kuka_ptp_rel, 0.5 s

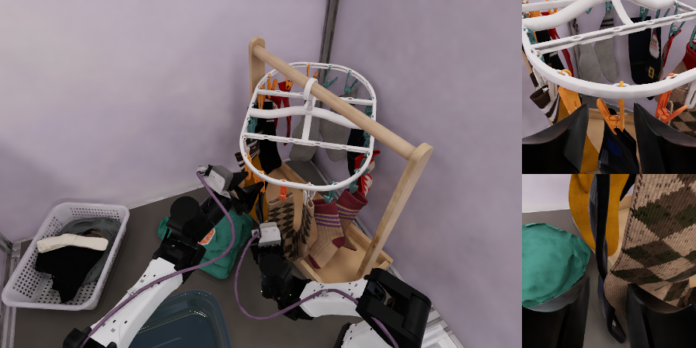R joints 37 76 26 47 53 -3, 351 -213 179, 96 -27 -6, -26 -96 8, 32. L joints -49 116 106 25 16 -3, 386 -190 397, 43 -87 24, -90 -44 -1, 45. Camera -121 -16 1013, 62 -24 -74, -38 -93 -1

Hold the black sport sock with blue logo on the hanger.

R: PTP_REL {A1 -2.37, A2 1.61, A3 1.37, A4 -0.43, A5 -2.56, A6 0.57}
R: GRIP(0.0)
L: PTP_REL {A1 -0.42, A2 2.70, A3 4.09, A4 -1.36, A5 -0.51, A6 0.07}
L: GRIP(44.1)
